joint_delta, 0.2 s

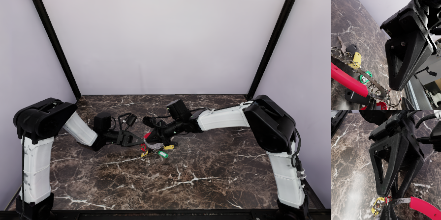R joints 50 122 82 -1 -39 -25, 287 70 91, -7 86 -51, 100 4 -8, 2. L joints -21 121 45 54 77 -34, 291 108 76, -17 -98 -8, -58 4 82, 28. Camera -171 2 656, 76 0 -65, -1 -100 0

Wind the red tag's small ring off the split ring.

R501499500509502500498 L499499499499504499501
